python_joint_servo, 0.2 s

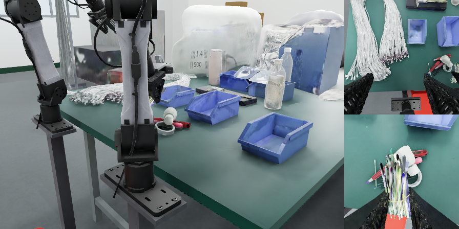R joints 53 93 69 -51 13 41, 237 -11 113, 34 6 -94, 17 -99 0, 35. L joints 12 78 100 -84 7 11, 279 300 313, 48 -2 -88, -3 -100 1, 94. Camera -289 -683 357, 63 70 -33, 74 -67 0
right.servo_j([0.924, 1.615, 1.204, -0.894, 0.228, 0.715])
right.gripper.move(0.035)
left.servo_j([0.201, 1.358, 1.740, -1.465, 0.120, 0.196])
left.gripper.move(0.094)

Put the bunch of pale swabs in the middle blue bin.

right.servo_j([0.813, 1.674, 1.299, -0.894, 0.173, 0.632])
right.gripper.move(0.029)
